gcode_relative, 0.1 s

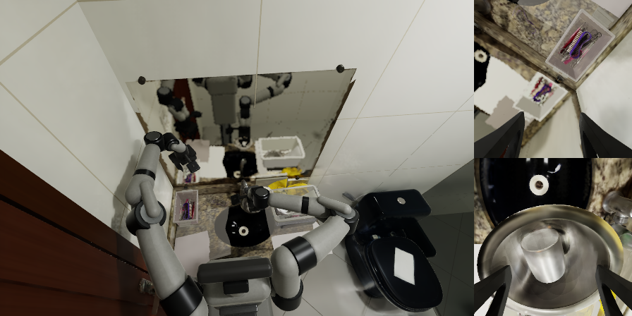R 360 -105 228, 10 2 -100, 99 12 10, 76. L 476 194 416, 0 0 -100, -58 82 0, 48. Camera -93 -5 1182, 62 -4 -79, -8 -100 -2

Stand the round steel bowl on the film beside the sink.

T1 G91 G1 X2.6 Y11.7 Z-4.3 A-0.1 B-0.1 C2.7 S88.2
T2 G91 G1 X0.0 Y0.0 Z0.0 A0.0 B0.0 C0.0 S48.4
